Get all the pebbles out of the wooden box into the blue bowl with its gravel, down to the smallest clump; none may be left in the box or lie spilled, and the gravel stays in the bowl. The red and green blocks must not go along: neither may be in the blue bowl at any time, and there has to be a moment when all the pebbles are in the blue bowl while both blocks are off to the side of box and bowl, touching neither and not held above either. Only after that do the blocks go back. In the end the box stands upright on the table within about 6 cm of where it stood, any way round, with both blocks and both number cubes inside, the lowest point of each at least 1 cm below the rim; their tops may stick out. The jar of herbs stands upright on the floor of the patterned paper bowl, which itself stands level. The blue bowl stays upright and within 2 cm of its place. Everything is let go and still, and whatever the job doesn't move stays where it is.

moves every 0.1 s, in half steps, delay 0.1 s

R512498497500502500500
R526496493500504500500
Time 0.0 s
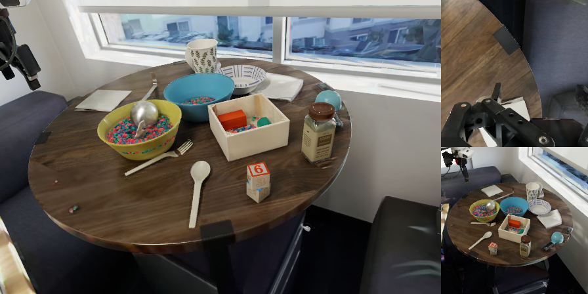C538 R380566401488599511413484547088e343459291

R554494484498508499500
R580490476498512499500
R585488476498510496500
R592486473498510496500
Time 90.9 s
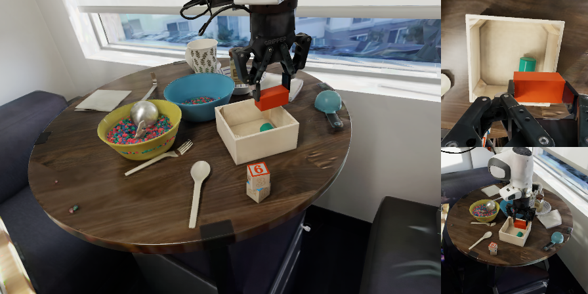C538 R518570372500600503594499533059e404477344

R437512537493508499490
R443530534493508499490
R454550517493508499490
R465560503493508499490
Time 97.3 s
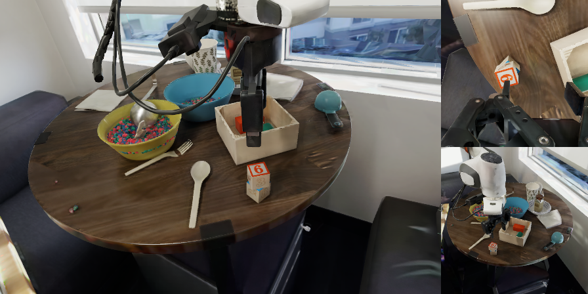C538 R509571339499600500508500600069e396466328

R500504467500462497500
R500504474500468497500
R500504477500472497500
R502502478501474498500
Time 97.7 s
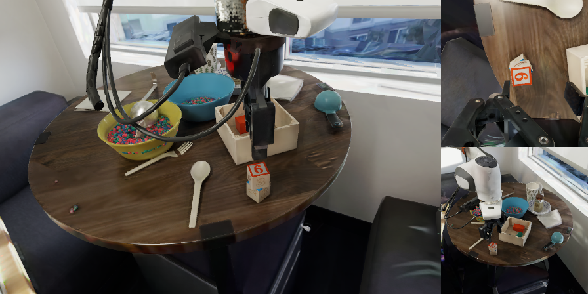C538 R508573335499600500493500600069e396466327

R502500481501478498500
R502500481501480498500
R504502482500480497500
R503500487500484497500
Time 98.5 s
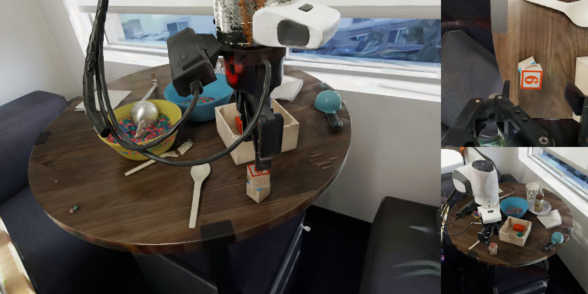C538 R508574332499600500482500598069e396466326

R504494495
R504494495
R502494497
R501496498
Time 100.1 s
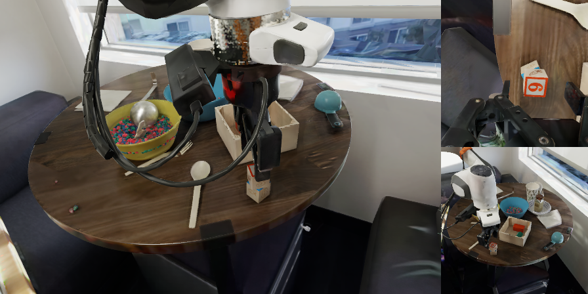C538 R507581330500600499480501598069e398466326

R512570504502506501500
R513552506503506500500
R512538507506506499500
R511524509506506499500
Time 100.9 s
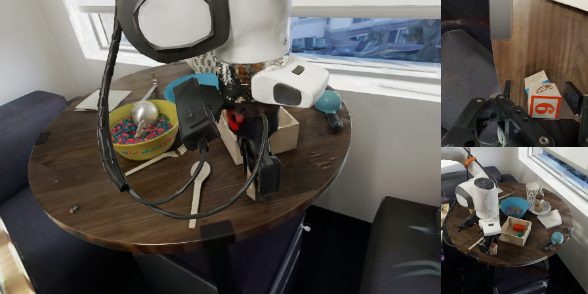C538 R508590330500600498481502598062e402469328

R509508507504504501460
R509508507504502501460
R510508503503502500463
R509494502500500500468
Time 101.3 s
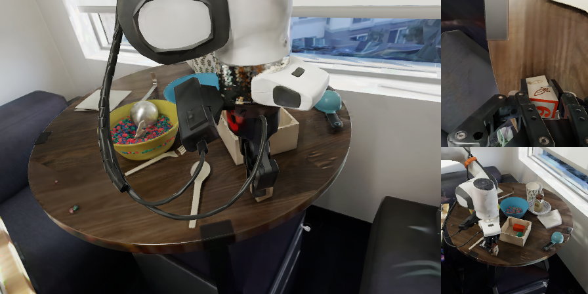C538 R508590331500600500483500598032e402469328

R507482501500500500468
R504448501499500502468
R503412500
R496384505
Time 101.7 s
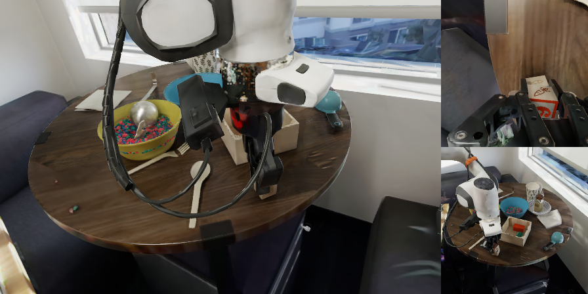C538 R510588332501600501482499598032e401469328

R488364509498498503490
R478382531496496502490
R474408553495496503490
R470442551493498505490
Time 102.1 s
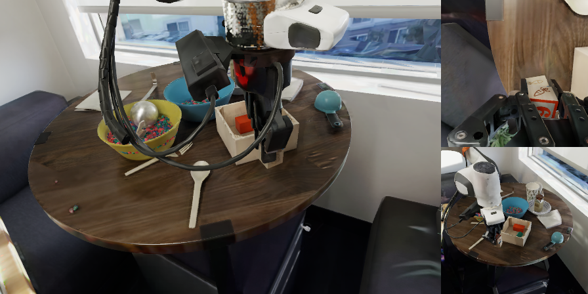C538 R512572336502600503479497598032e398467326

R472470562492496504490
R475486567492496504490
R476490575490496503490
R481490556490498503490
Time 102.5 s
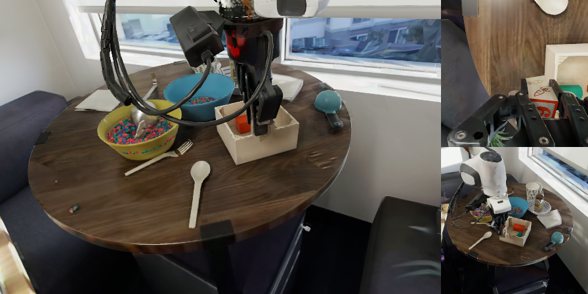C538 R509570348501600504475496597031e396466328

R486490550490498503490
R489492540490498503490
R492494537490498503490
R492494532490500503490
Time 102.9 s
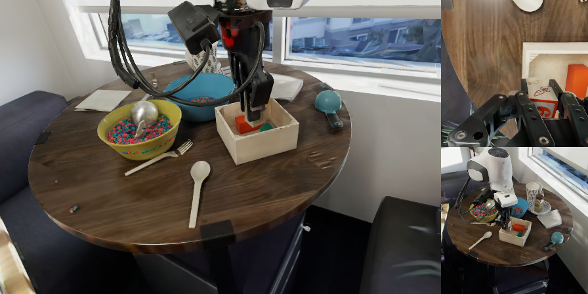C538 R508570357501600504472496596031e396466330

R492494527490500503490
R492492519490502503490
R491490511490502503490
R491490508490504503490
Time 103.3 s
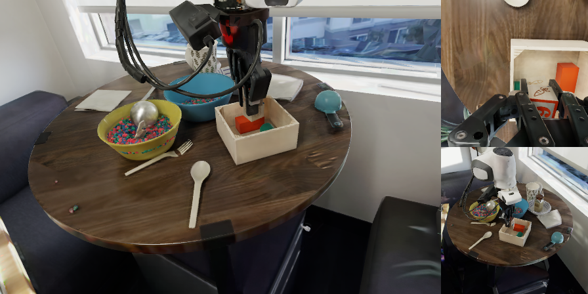C538 R508571362501600504470496595031e396467332

R491490508490504503490
R493490509490502503490
R491490511490502503490
R491490508490502503490
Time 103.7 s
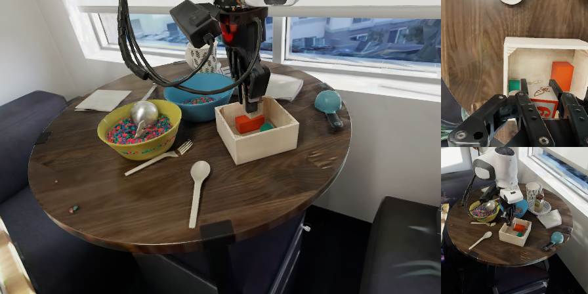C538 R508571365501600504469496595031e397467332

R490490503490504503490
R492490497490504503490
R492490494490504503490
R492490491490504503490
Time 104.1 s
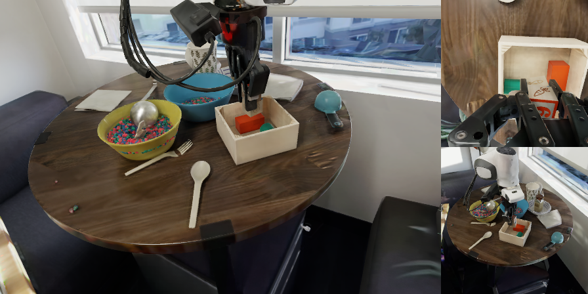C538 R508571366501600504469496595031e397468333

R492490491490504503490
R493490492490504503490
R495492496494502501490
R498494496
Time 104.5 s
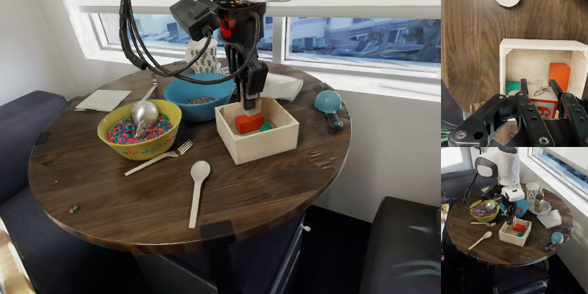C538 R507570366500600501470499595031e397468333

R499498494
R499500494
hold
hold
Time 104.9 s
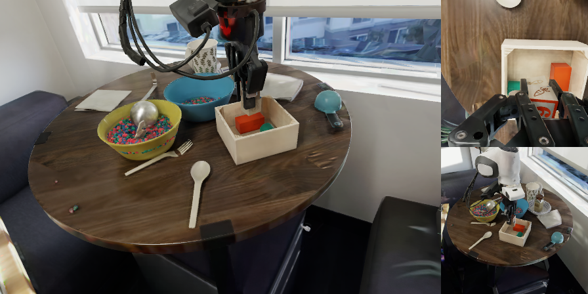C538 R507570365500600500471500596031e397468333

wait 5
R497506500
R497514500
R497530500
R497546500
R500564503
R505576504
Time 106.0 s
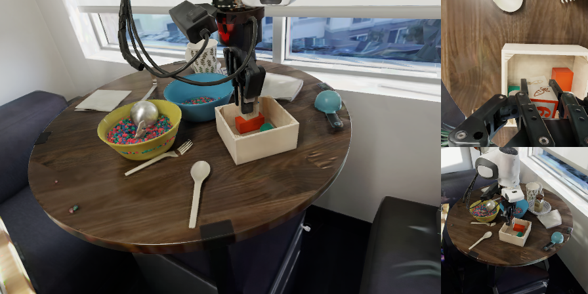C538 R506574364498600499471501596031e398468334

R508580506
R508580509
R509568512505498497490
R506556515507498498490
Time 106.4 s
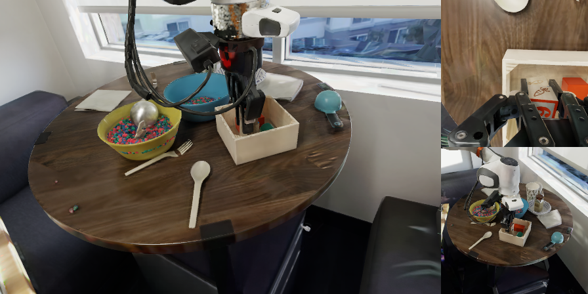C538 R506584363498600496471503596031e400471336

R506540515508498496490
R508528516510498497490
R506518515510498497490
R506510515510498497490
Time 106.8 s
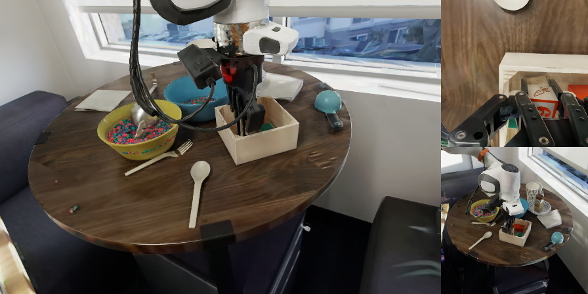C538 R506589363498600496471503596031e402472338

R506508515510498497514
R506508515510498497510
R506508515510498497510
R505508509507500498505
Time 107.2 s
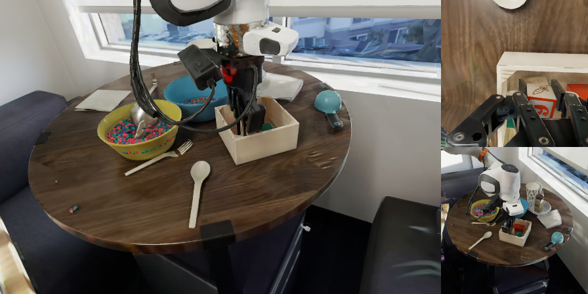C538 R506589365499600498470502595041e402472338

R505498504
R503486500
R501452498
R500420500
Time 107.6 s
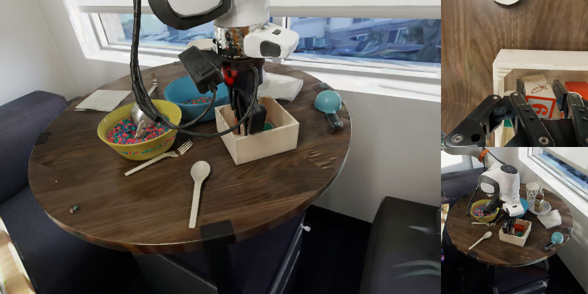C538 R507589365500600499471500596041e401472337

R499376502
R492344497
R490326490498500503540
R490322484495500503540
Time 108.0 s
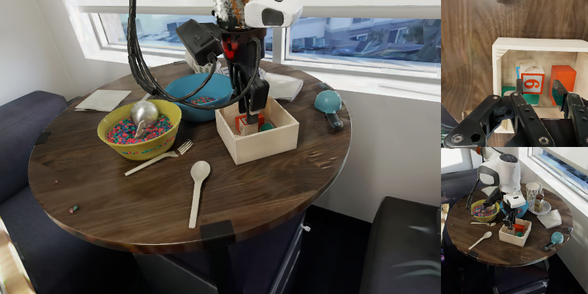C538 R508572368501600503470497595044e398469334

R488356480493502502540
R490394480490502503535
R492440478490504503526
R493472479489504504517
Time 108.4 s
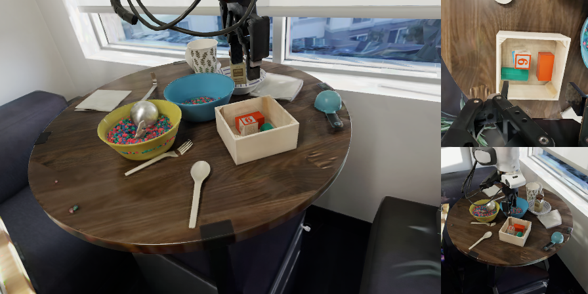C538 R508555368501600505468496595076e394465331

R495488478489506504507
R495490478489506504500
R496490479488506503500
R496490479488506503500
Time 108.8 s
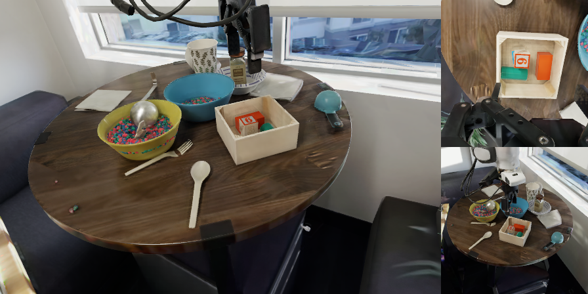C538 R507554367501600504468496595088e393465330

R498490483490504503500
R499492492494504501500
R501496496
R502500501
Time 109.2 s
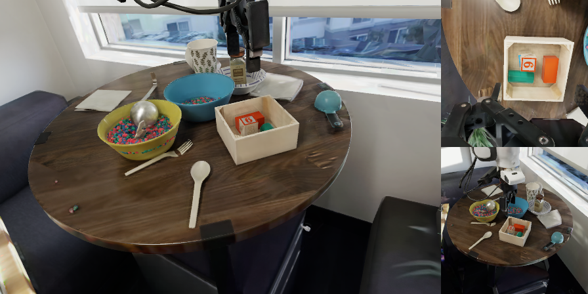C538 R507552365500600500470500596088e393465330

hold
R499502504
hold
hold
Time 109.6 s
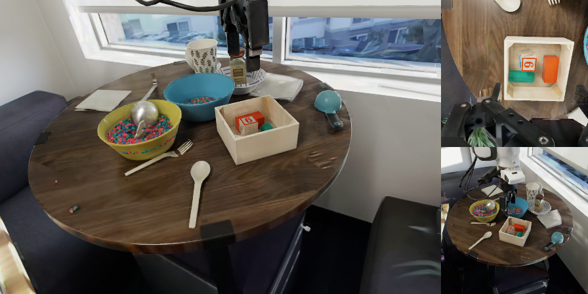C538 R507552365500600500471500596088e393465331

hold
hold
hold
hold
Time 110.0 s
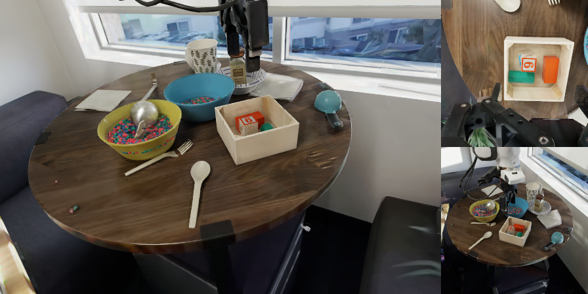C538 R507552365500600500471500596088e393465331

hold
hold
hold
hold
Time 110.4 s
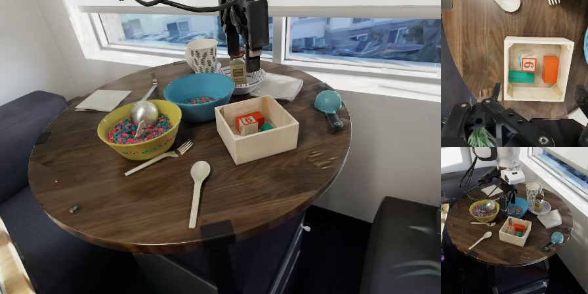C538 R507552365500600500471500596088e393465331

hold
hold
hold
hold
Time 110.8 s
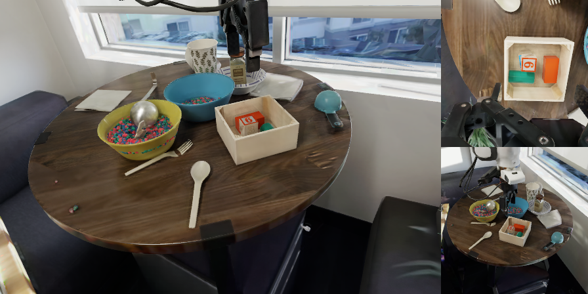C538 R507552365500600500471500596088e393465331

done
